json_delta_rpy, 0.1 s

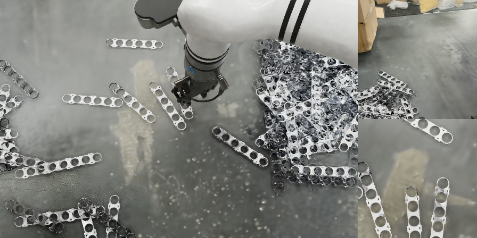R 408 -39 32, 9 2 -100, 29 -96 1, 29. L 521 320 158, 78 -21 -59, -27 -96 0, 62. Camera 131 54 675, 35 -8 -93, -22 -98 0

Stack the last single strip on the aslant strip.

{"right": {"position": {"x": 7.7, "y": 6.4, "z": -1.6}, "rotation": {"roll": 0.5, "pitch": -0.7, "yaw": -2.1}}}
